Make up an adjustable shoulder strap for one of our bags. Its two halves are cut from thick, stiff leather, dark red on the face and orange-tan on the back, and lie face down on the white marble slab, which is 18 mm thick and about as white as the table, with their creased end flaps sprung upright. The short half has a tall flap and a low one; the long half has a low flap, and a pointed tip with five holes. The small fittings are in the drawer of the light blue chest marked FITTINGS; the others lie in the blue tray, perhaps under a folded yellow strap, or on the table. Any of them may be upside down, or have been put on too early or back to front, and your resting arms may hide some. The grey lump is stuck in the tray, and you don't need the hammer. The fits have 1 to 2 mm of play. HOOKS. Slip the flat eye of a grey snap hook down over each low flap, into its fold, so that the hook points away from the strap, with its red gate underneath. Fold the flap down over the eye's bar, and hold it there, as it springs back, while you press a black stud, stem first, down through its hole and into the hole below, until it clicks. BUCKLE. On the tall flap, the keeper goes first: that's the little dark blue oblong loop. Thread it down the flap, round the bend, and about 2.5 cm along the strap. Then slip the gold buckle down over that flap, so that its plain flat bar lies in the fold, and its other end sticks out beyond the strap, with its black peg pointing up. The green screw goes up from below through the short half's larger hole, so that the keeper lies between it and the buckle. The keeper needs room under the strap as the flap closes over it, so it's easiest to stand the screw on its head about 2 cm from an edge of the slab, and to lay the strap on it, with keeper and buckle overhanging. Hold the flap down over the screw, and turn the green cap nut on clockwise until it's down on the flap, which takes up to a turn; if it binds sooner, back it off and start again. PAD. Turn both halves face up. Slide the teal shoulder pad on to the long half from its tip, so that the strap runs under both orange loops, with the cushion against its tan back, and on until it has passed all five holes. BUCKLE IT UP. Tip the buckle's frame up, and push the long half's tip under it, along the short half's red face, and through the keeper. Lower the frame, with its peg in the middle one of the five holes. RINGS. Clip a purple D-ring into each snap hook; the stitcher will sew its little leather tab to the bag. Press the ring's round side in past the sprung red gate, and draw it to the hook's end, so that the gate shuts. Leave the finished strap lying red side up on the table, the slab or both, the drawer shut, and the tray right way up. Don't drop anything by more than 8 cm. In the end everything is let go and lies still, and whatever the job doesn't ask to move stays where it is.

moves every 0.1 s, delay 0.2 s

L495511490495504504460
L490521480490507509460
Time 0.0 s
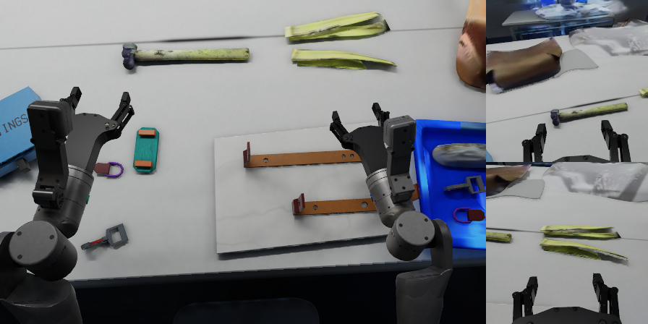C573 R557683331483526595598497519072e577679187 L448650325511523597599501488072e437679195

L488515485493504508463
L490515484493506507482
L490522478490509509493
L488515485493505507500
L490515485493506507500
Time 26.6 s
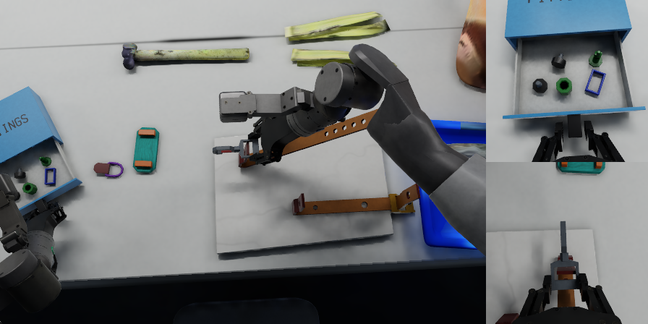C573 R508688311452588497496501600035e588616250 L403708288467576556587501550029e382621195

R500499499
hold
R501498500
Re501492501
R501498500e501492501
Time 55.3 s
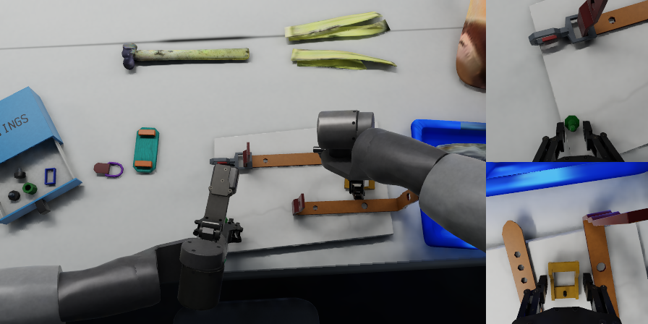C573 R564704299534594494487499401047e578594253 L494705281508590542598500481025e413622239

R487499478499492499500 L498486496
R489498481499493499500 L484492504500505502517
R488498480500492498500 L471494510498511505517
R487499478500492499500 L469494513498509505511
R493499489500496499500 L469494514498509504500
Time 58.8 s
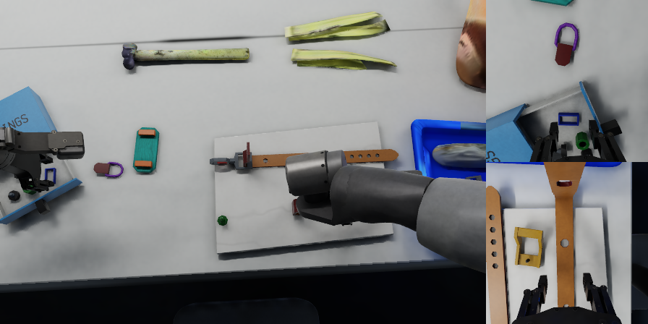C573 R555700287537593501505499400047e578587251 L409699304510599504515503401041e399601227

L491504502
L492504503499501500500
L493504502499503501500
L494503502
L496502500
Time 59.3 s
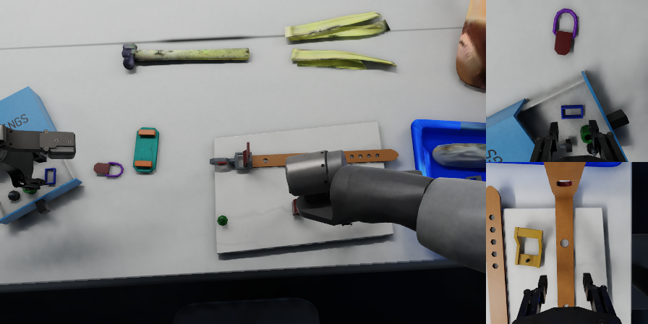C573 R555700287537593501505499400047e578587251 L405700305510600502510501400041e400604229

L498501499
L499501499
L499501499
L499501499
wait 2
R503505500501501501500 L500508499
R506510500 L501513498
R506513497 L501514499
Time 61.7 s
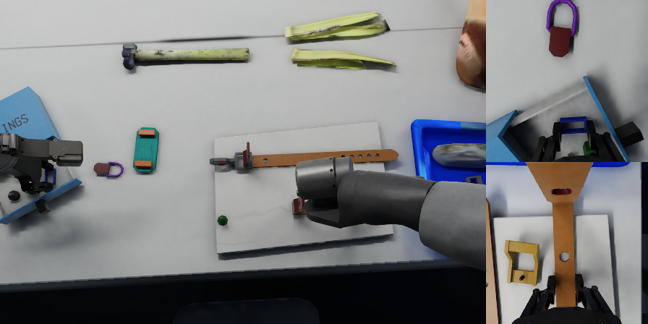C573 R559708287537593501504500400025e581591252 L404710305509600501509500400033e402609231

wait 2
R499486500501502501490
R498470500501503501490
R492470500504510503490
R488479500506515504490
R486489497505517505490
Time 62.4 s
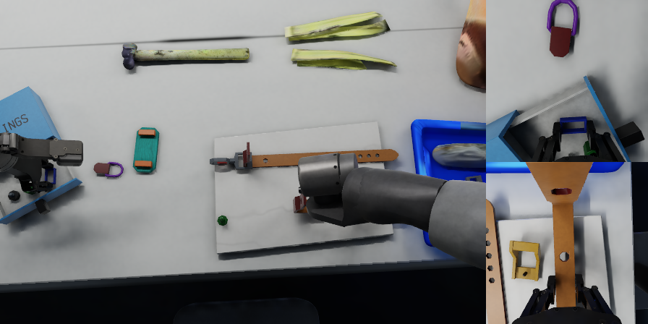C573 R558701286536593501499502400025e582588250 L404710305509600501509500400033e402609231

R485493497505518506490
R486495496505518506490e493485498
R490492501506517503490
R490493501506517503490
R488495499505517504490
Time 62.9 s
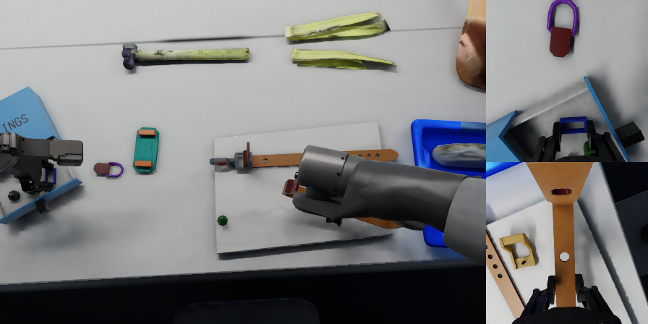C573 R551697284527596499467509406025e585587249 L404710305509600501509500400033e403609231

R488495499504517505490e494487497
R487496500504518505490e490482497
R491496502505518503490
R490497501504518504490
R489497499504518504490
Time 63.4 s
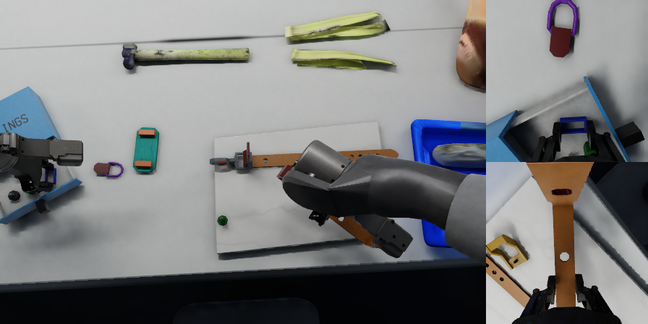C573 R545695283519598499437511423025e583582248 L404710305509600501509500400033e403609231

R489498499504518504490e504500499
R489498499503517504490e509507500
R486500497501518505490
R486500497501518505490
R488499499502518504490e511510500
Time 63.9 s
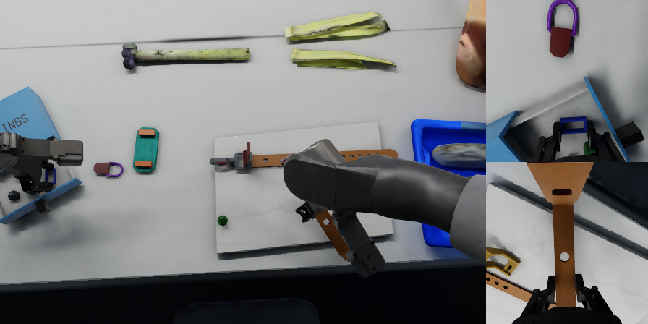C573 R539694282511599499414509449025e583580247 L405710305509600501509500400033e403609231

R489499499501518504490e516515500
R485501496500519506490
R485500497500519505490
R487499497500518505490
R487499497500518505490e512513500
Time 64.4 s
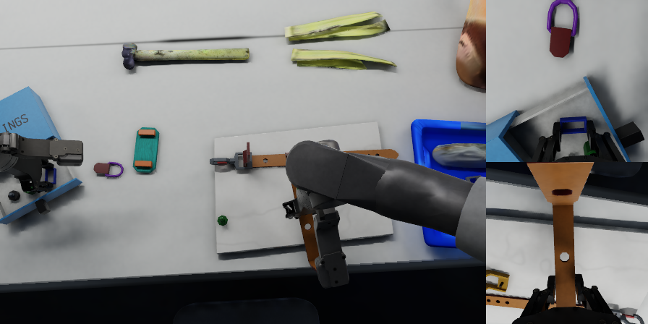C573 R532695281503600498402502481025e586584248 L405710305509600501509500400033e403609231

R488499497500518504490e513515500
R485500495498519505490
R485500496498519505490
R487500498499518505490
R487499497498518505490
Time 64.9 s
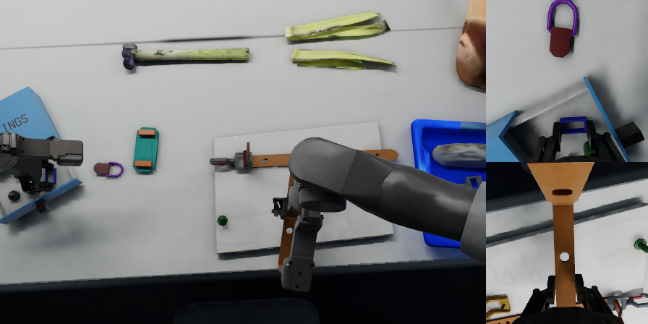C573 R526694279494600498401495515025e590588248 L405710305509600501509500400033e403609231

R487499497498518505490
R487499498498518505490
R486500497497518505490
R486500497497518504490
R487500497496518504490e506513500
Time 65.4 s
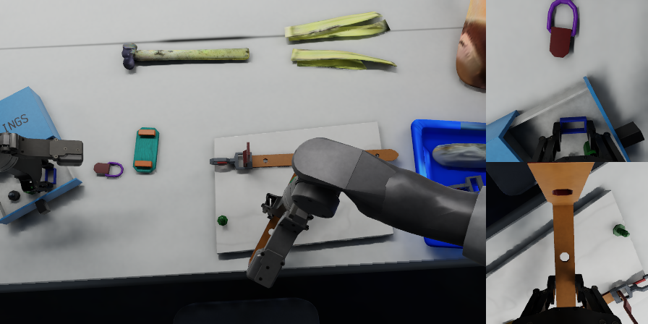C573 R519694278486599497413488547025e591590248 L405710305509600501509500400033e403609231

R487500497496518505490e507514500
R486501497496519505490
R486501497496518505490
R486501497495518505490
R487502497495518504490
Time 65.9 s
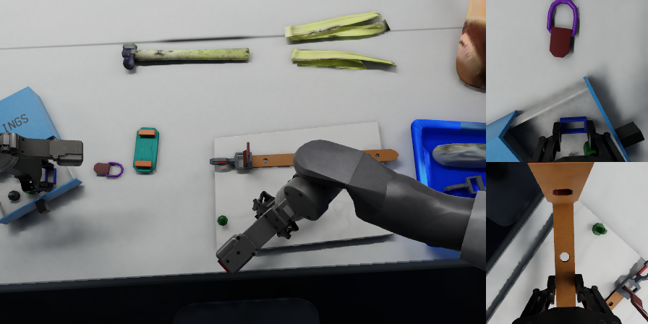C573 R513695277477597497434487574025e593595248 L405710305509600501509500400033e403609231

R487503497495518504490
R487504497494518505490
R488505497494516504490
R490504498495513503490
R491503499497511503490e504516499
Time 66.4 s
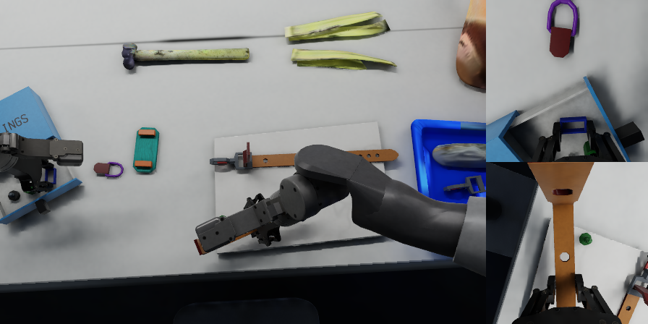C573 R506696275469595496463492592025e595601248 L405710305509600501509500400033e403609231

R495501500498506502490e504512499
R495501498497506502490
R494501500497508502490
R493503499497510503490
R494502500497509502490
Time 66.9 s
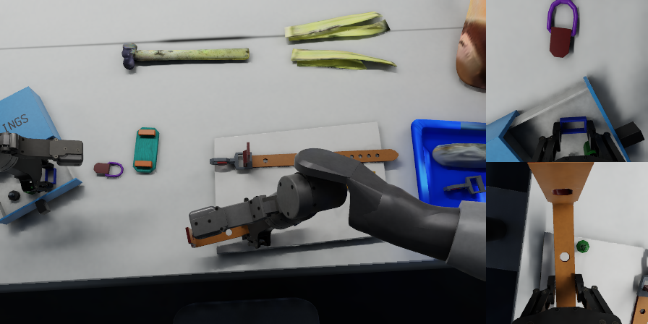C573 R503698274465594495478497598025e595607248 L405710305509600501509500400033e403609231

R497501499498504501490
hold
hold
hold
R498499506
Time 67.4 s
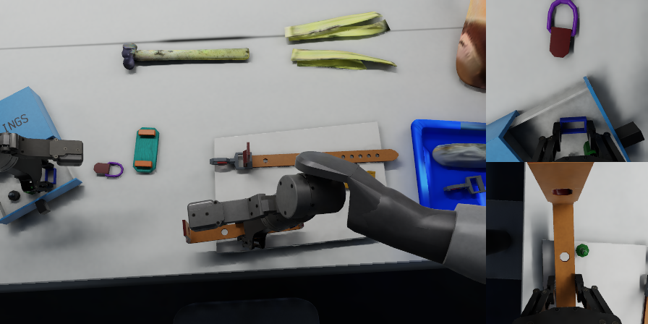C573 R501699274463593495487500599025e596610248 L405710305509600501509500400033e403609231

R498500511
R498500511
R499500509
R499500506
R500501506
R500502507
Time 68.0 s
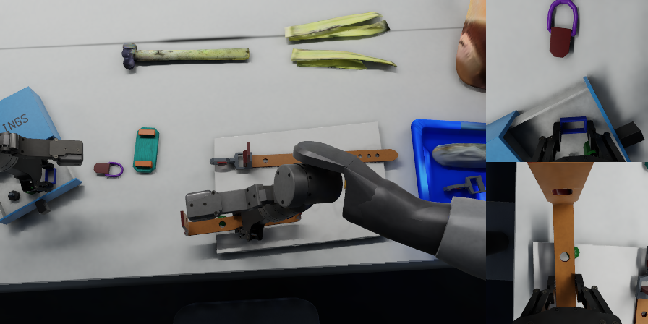C573 R500699278463593495487500599025e594610249 L405710305509600501509500400033e403609231

R500503508
R499503505
R500502502
hold
hold
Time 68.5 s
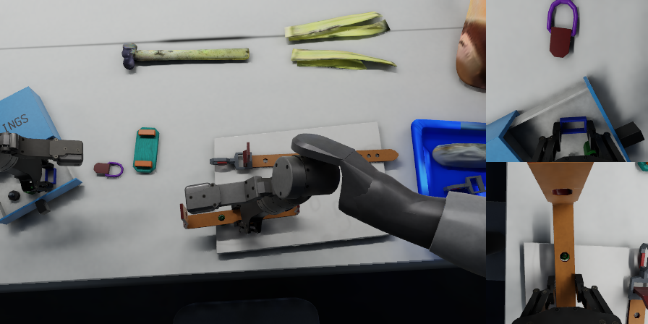C573 R500700281463593496487500599025e592610250 L405710305509600501509500400033e403609231

hold
R500502500
R500503500501500499490
R500504499
R500505499
R500505499
R500505500
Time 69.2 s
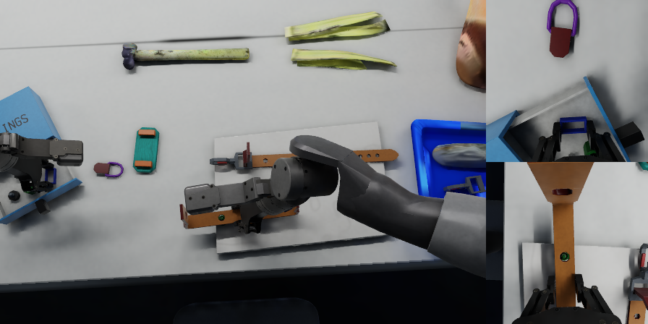C573 R500701281463593496487499599025e592611250 L405710305509600501509500400033e403609231

R500504500
R500504500
R500505500
R500507500
R501508500
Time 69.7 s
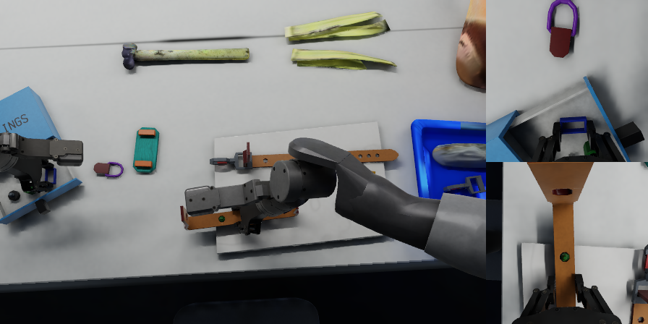C573 R500703281463593496487499599025e591612250 L405710305509600501509500400033e403609231

R500507500500500501490
R500507500
R501507500500500502490
R501505500
R502503501
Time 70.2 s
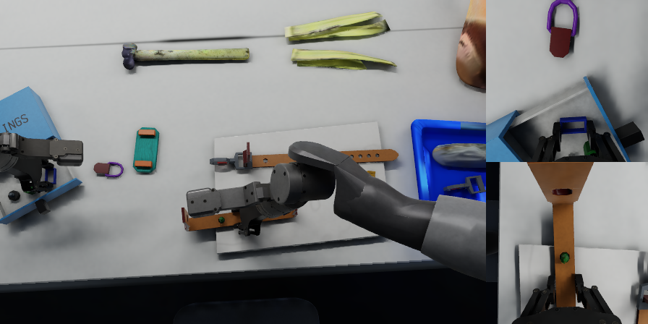C573 R499706281462592496487499599025e591614250 L405710305509600501509500400033e403609231

hold
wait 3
R501500500
hold
R501500500500501500519
R501500500500501500519
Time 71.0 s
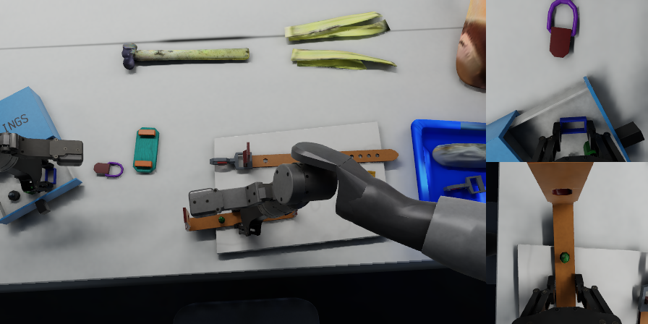C573 R499707281461592496487499599025e592614249 L405710305509600501509500400033e403609231

R500499499499500500514
R499498499
R498498501
hold
hold
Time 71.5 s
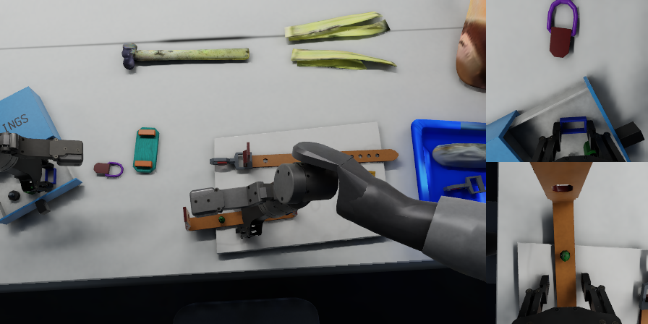C573 R500707281461592496487499599042e593613249 L405710305509600501509500400033e402608231

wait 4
R506486500 L500486500
R512473501 L500473500
R520459505501502501505 L510465498500500499490
R525453506501503502505 L521465493500500498490
R526457508501503502500 L529473489499500497490
R524466507501502501500 L531481488499499496490
R523470506501502501500 L532486488499499496490
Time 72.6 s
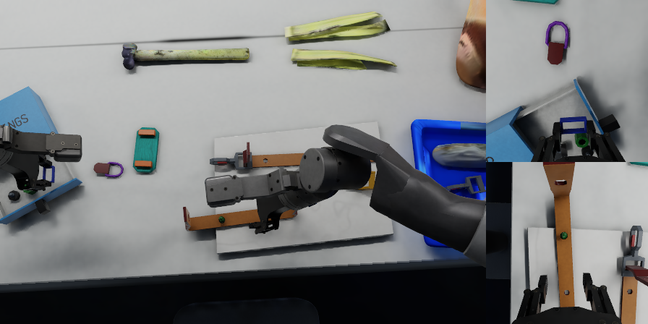C573 R508691282460591496489500599047e600606245 L410698302511599500509499400033e400602228

R514482504e513498490 L519490493
R519489506501503502500e516503487 L519490494499500498490
R528492504500503503500 L525488491498499498490
R537490508501504503500 L533486488498500497490
R536493508500504502500 L533485488499501497490
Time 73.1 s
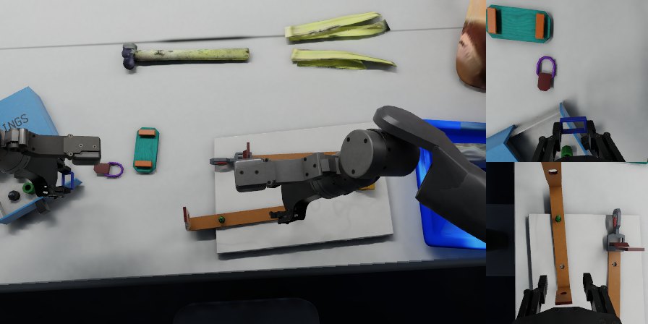C573 R518680285457590498493499600047e609602239 L423692297516599497511496401033e398598226

R537498508500504502500 L532486488499500497490
R538501509500505503500 L531486488499499497490
R525502506500503502500 L519491493
R525502505500503501500 L519490494500500498490e503490500
R531502505500503502500 L525488491499499497490e504488501
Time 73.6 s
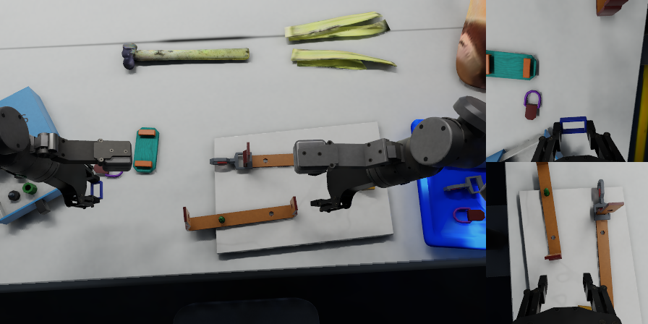C573 R536677290452587502500498600047e619602229 L439686291521598494511492401033e398595225

R540502509500505502500 L530486488498500497490
R525503505500503501500 L518492493
R524505505500503501500e507507490 L519491494
R530508505500503502500 L526488491499500498490
R538509508499505503500 L533485488499500496490
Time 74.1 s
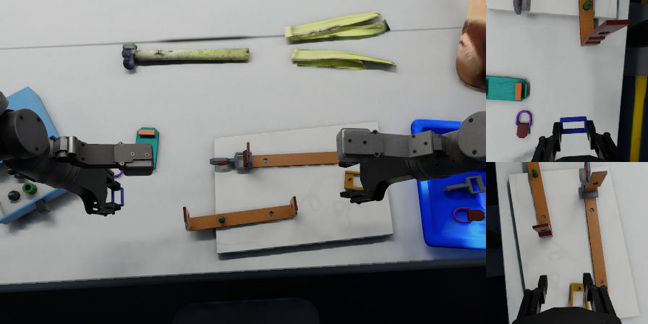C573 R547677293449586504503498600047e623603224 L449682287525597492512489401033e399592225

R524506504499503502500 L519491493
R520514503500503501500 L519491493499500498490e505491502
R522522503500502502500 L526489490e508490504
R527527504499503502500 L528488489499500499490
R519519502499503501500 L519491493
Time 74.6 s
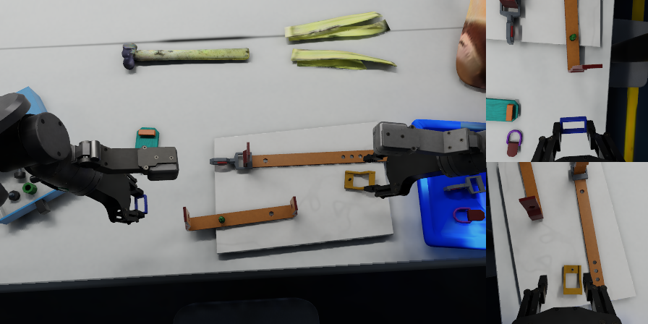C573 R560681296445584506508497600047e626606220 L462677283529595490513486402033e401590226

R513517501 L513495496500500498490
R511516501499501501500 L512497496
R511517500 L511498495
R509515500 L510498496499500499490
R506512500 L508498497
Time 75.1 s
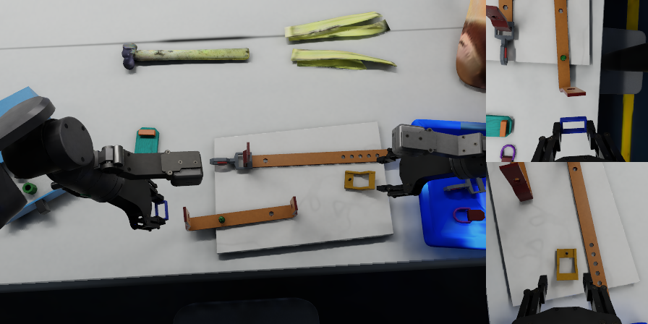C573 R568690298444582508511498599047e626609220 L470674280532594489513484402033e403589227

R505510500500501500500 L506499498
R505508499 L505499499
R505508499499501501500 L506499498
R506508500 L506499498
R505509499 L505499497500500499490
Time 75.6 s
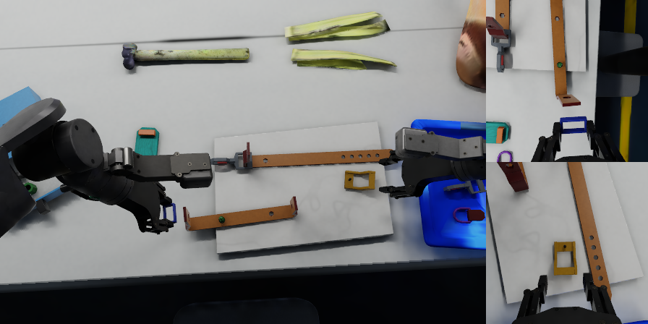C573 R570694299443582508511498599047e625610221 L474674278533594488513483402033e404589228

R503506499 L503500498
R501504499 Le503495500
R500502499 Le503494500
R500502498 L499499501
R500502498
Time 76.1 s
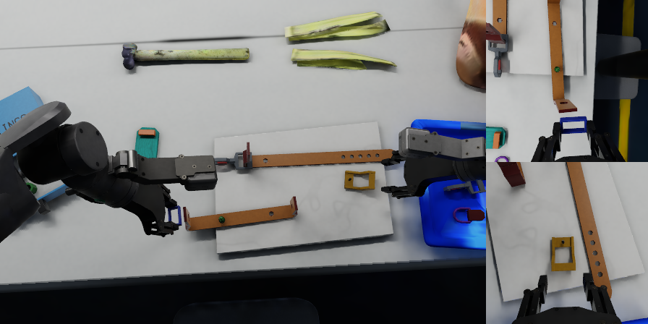C573 R572696299443582508512499599047e625611221 L476674277534593488513483402033e404588228

R500502499
hold
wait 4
R496506500 L504501501499501501490
R493510500 L506501502
R492512499 L506502503500500502490
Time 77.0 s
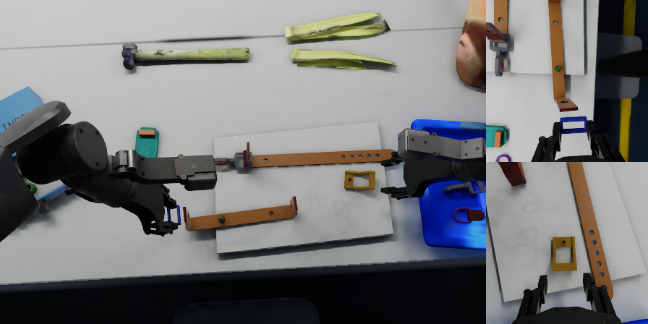C573 R571697299443582508512499599047e625612222 L476674278533594488513483402033e405587228

R493510500500500501500 L505502502
R496506500 L504501501
R497504500 L502502502
R496505501 L502503502499500501490
R495506500 L502503501
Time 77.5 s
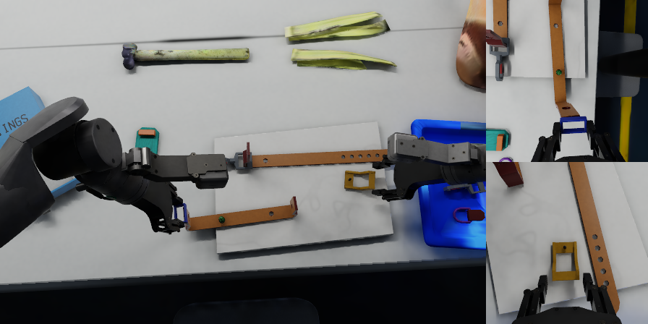C573 R569701299442581508512499599047e624613223 L478674279531594488512483402033e408587231

R496506500 L502503501
R496505500 L502503501
R497503500500500500477 L501502501
R499501500500500500477
R499500500500500500485
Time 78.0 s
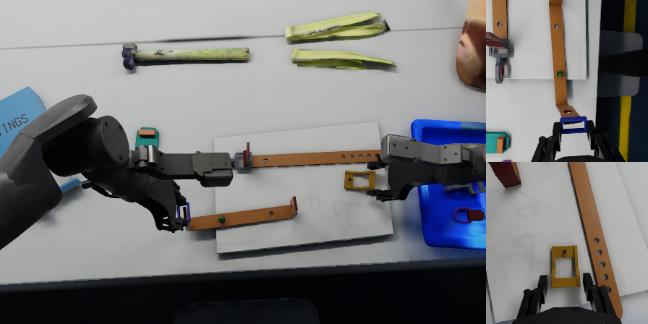C573 R567704299442581508513499599043e623614224 L479675279530594487512483402033e409587232

R499500500500499500489
R500500500500499500489
R500500500500500500489
hold
hold
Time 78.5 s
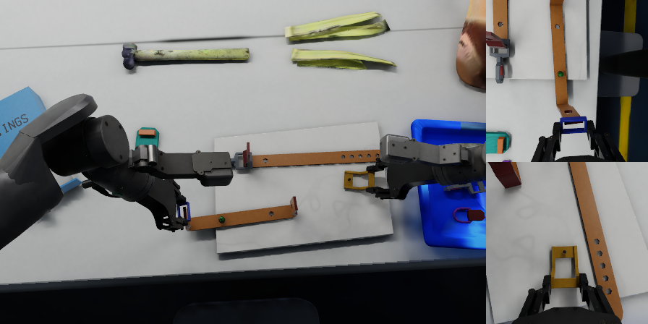C573 R566704299442581508512499599036e623614224 L479676279530594487512483402033e409587232

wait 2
L500499499
L500499500
L500501500
L500504500
L500504499
L500503499
L500501498
L500501498
L500502499501501500490
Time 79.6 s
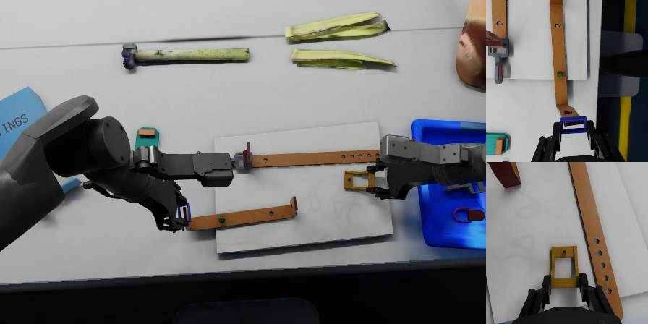C573 R567704299442581508512499599036e623614224 L479676279530594487513483402033e409588232

L500504499502501500490
L499505499505500501490
L499506499508500501490
L500505499511501501490
L501505499512501501490
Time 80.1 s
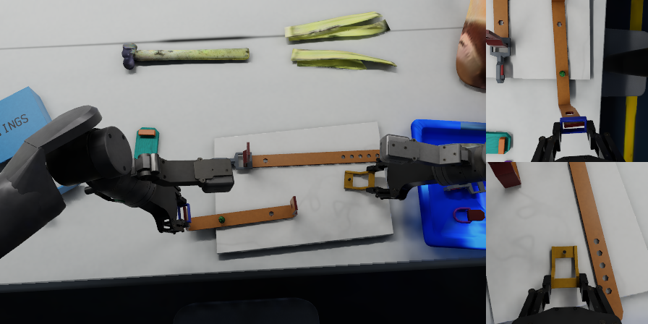C573 R567704299442581508512499599036e623614224 L479678279529595492512488401033e408588231

L501502497507500500490
L500500497
L500500499
hold
hold
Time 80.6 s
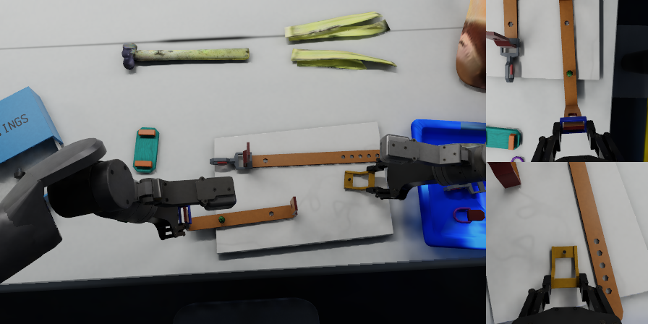C573 R567704299442581508512499599036e623614224 L479680279528596504512501401033e404590229

L500513500
L500525500
L499531498
L499531499
L498526499
L497522499
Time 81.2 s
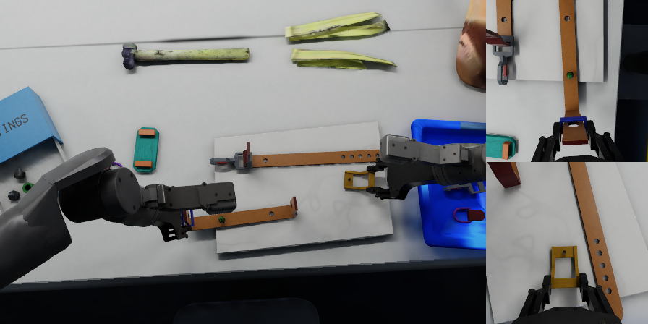C573 R567704299442581508512499599036e623614224 L479689279528596505512501401033e404594230

L497518500
L497517500
L497517500499500497490e494515498
L497517500500500493490e489518494
L497515499500499487490
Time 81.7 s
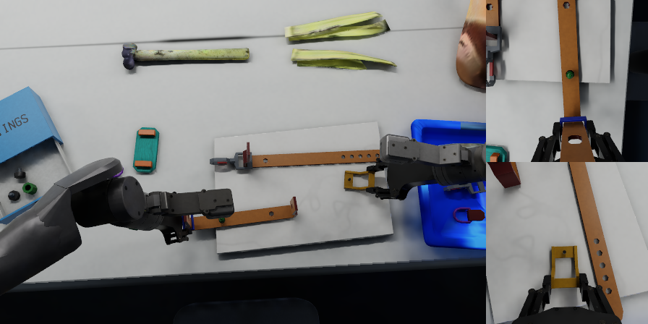C573 R567704299442581508512499599036e623614224 L478698279529596504512501401033e404599231

L497513499501499484490
L495512499501499483490
L496511499501499482490
L497510499500499482490
L497509499500499482490
